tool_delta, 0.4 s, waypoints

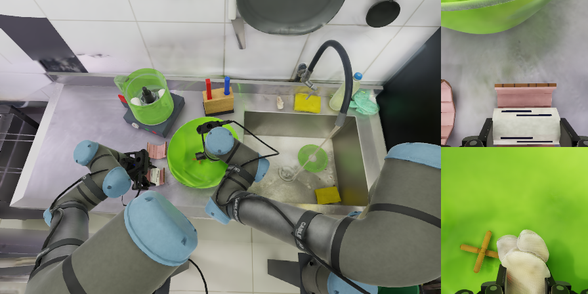R -28 906 355, -8 96 26, 96 0 28, 35. L -263 943 277, 42 91 2, 6 0 -100, 65. Camera 1223, 0 92 39, 100 0 0

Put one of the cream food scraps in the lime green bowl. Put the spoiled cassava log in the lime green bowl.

R492498522500500500465 L500500500500500500460
